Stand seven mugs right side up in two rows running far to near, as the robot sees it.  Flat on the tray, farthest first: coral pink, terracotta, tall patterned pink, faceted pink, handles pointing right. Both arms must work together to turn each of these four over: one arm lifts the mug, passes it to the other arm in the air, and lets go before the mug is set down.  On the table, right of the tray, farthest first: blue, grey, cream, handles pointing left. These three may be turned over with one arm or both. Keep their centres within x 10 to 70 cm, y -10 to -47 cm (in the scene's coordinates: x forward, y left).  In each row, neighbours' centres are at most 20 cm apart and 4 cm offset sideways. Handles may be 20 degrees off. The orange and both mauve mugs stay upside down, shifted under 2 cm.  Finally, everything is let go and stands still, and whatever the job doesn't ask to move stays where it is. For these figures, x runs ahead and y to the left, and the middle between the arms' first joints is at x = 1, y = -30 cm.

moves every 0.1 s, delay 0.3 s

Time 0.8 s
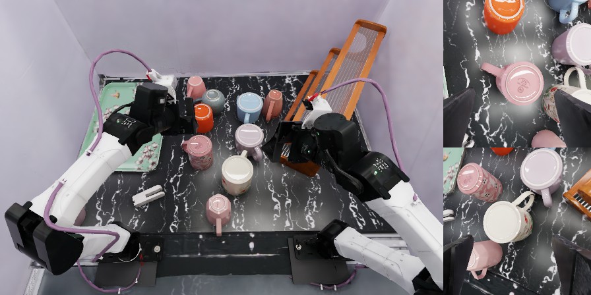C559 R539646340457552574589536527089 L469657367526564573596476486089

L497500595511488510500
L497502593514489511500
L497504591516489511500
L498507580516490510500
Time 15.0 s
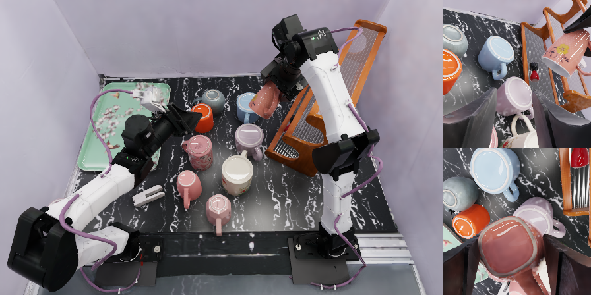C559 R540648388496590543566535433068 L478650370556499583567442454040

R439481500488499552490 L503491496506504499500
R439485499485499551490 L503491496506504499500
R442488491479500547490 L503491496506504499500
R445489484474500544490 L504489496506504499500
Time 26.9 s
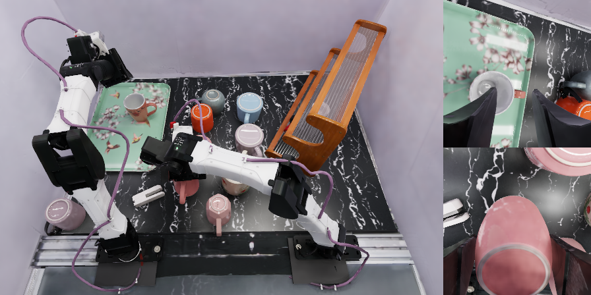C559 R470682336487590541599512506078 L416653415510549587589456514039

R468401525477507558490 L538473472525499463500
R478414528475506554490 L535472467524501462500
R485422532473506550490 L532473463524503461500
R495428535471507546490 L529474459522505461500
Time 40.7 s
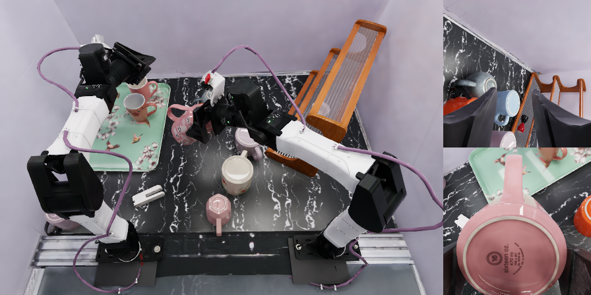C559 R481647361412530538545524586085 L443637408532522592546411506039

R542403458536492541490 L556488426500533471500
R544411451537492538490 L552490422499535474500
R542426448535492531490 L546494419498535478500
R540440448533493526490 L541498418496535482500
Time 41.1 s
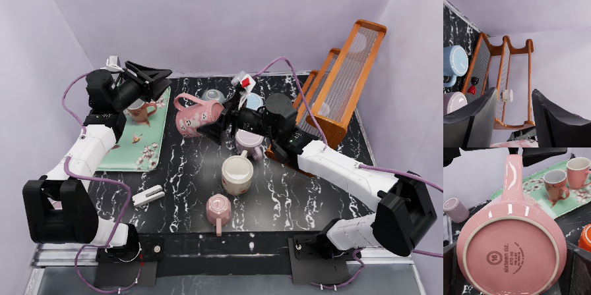C559 R490635356407496538536525590085 L461633388558504581513401496039

R533454456527495519490 L533503426495532487500
R527466465521497515490 L526507433495528490500
R518477480513500509490 L519510451495521494500
R512488492507502505490 L513514464494516496500
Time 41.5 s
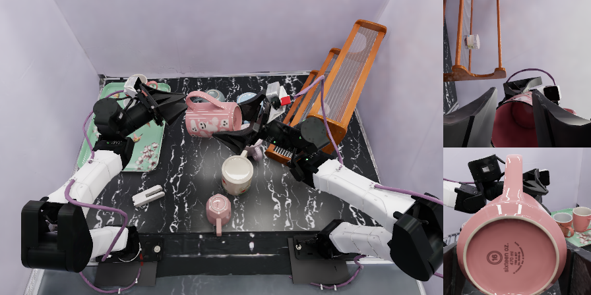C559 R501622343410465525524509597085 L476632360582488556487401498039

R509489498504503504490 L508513485494508499500
R508490499504503504490 L505514499495502501500
R508489499504503504490 L504513505495500501500
R508489499504503504490 L504513506495500501500
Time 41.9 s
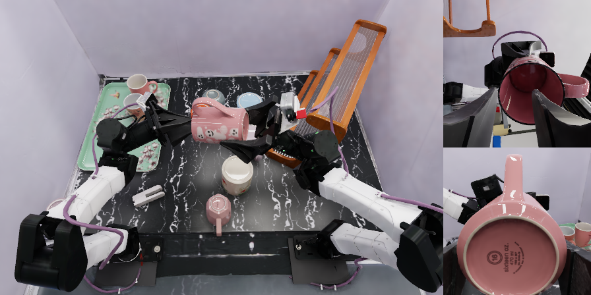C559 R503620339410461521521504598085 L480633346590484540482402503039

R508488499505503504490 L504513506495500501500
R508488499505503504490 L503512507495500501500
R508488499504502504490 L503512507495499501500
R506490500504502504490 L503512507495500501500
R504492500503502503490 L503512507495499501500
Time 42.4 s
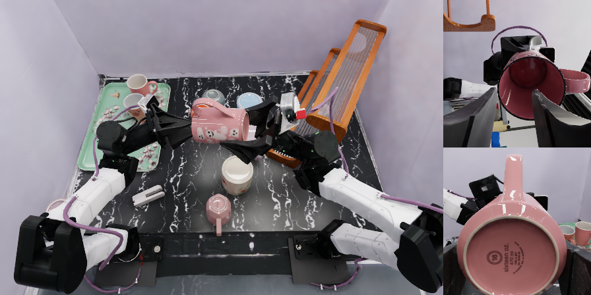C559 R503620338411461522522504598085 L480633345590484540482402503039

R502495500502501502490 L502511507496499501500
R501497501 L501508506497499501500
R501498501 L500505504
L500502502
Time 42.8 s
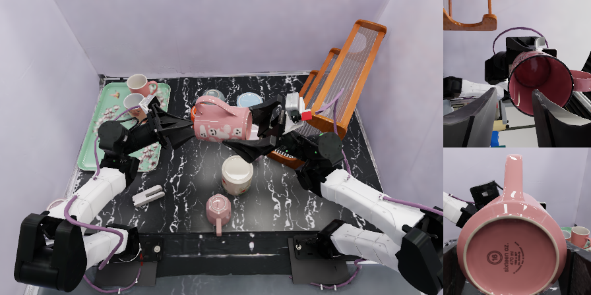C559 R505618338412458521523502597085 L481635346591486540482402505039

hold
hold
hold
hold
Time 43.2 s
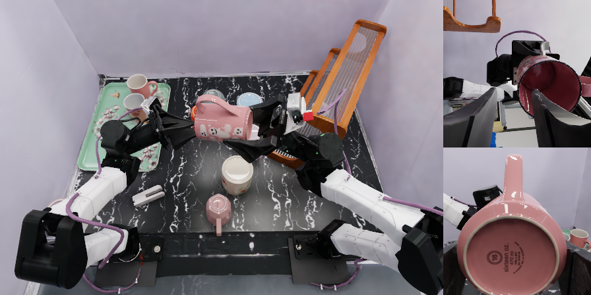C559 R505617338412457521523501597085 L481636347590487541483402507039

hold
L508497502500497500500
L516495503499494501500
L527491499500493501500
L532484495502493501500
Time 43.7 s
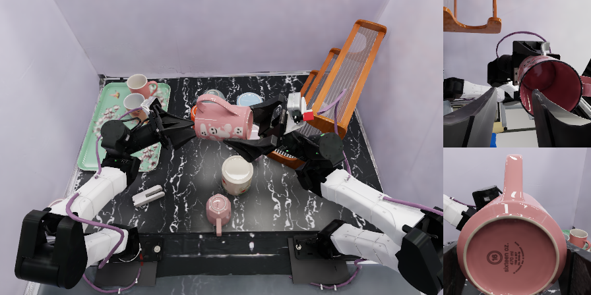C559 R505617338412457522523501597085 L481637347590487541483402507039

L527479494505496499500
R499502500 L522476495506498498500
R495504499 L517477488507504498500
R493507497498497498490 L516478482507508498500
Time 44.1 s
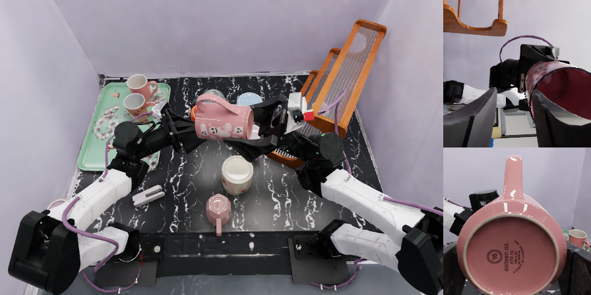C559 R507616339413456523526500597085 L490638346588491547484402511039

R492510496498496497490 L513479481508510498500
R492510496498496497490 L511478482508510498500
R493509497498496497490 L506480486507508498460
R498505500 L501482493507504498460
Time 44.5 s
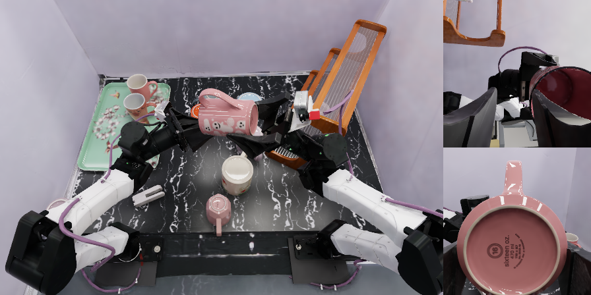C559 R508615340415454525528500596085 L493637346586491549484402510039

R501502501 L500482495506503498475
R501497500 L500486495505504499493
R500502500500500499490 L499482494506503498493
R498508501498499497490 L499481494506503497493
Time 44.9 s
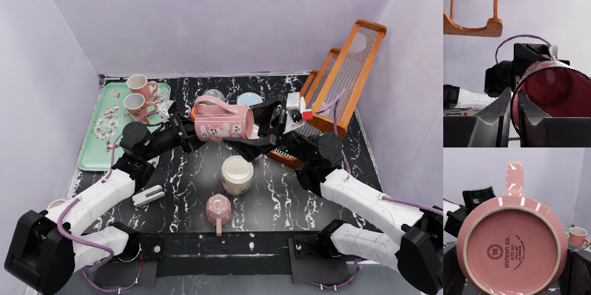C559 R505618339413457523524503597085 L495635344589489545484402509008

R497515502495499495514 L498480494506502496493
R496521504493499493500 L498478494507502495493
R496521503493498494500 L498478494507502496493
R497521503494498494500 L497478496506501495495
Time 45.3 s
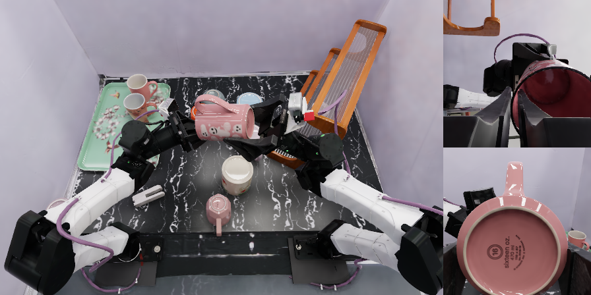C559 R505617339413456522524501597085 L495634344589488544484402507008

R504520500494498495500 L497478498505499495495
R510520496495497496500 L497479499505499495495
R518522492495497497500 L496479500505498495495
R524520489496497498500 L497480500505498495495
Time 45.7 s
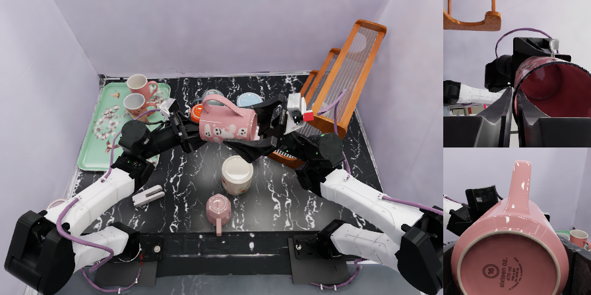C559 R505617338412457521523501597088 L495634342591489541485401506005

R526519489497497499500 L496480501505498495495
R526519489497497499500 L497481501504498495495
R523522489494496498500 L491491512505493502495
R521524489491495497500 L486501524506488508495
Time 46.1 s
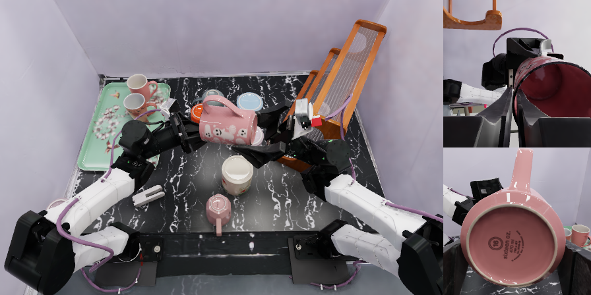C559 R511621336412458520521501598088 L496634342591489540485401506005

R521537490477494496500 L474510536507482517495
R522549490465493496500 L463516546507476523495
R512559499448496497500 L450518549506474529495
R500563509436500498500 L442517544505474534495
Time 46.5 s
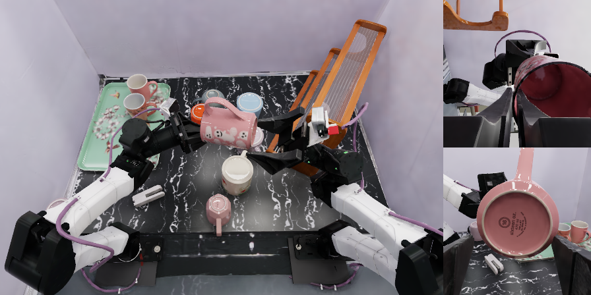C559 R520625333411458519520503598088 L494638345590496543494400504005

R488561517432505497500 L437512535505478536495
R484563523432511495500 L435508527504482536495
R484564524437516490500 L435506519502486537495
R486560523442520485500 L434507516499489538495
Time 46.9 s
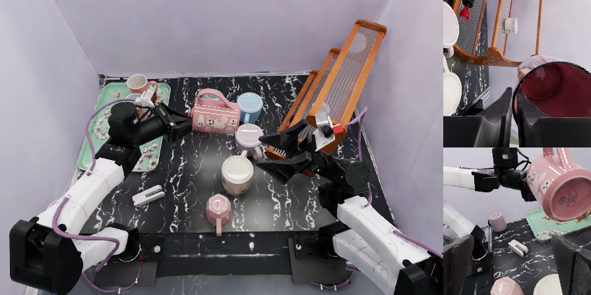C559 R522635330410468530516541590088 L477645360574521564524403503005

R489556516451523480500 L433509514496493540495
R493557510456524475500 L431512512493496542495
R499561504464525467500 L428512511492500543495
R505564501469525461500 L427511509492504544495
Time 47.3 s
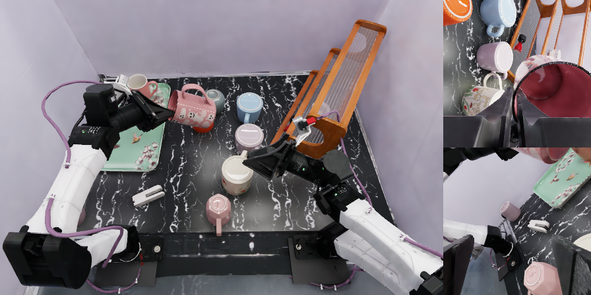C559 R515648333412496548527577557088 L457645367553544573557419507005

R509561497479524454500 L426511512492507544495
R514558493486522449500 L426511514492510544495
R514551491496518446500 L426514521494512543495
R514542491504514446500 L424516527495513542495
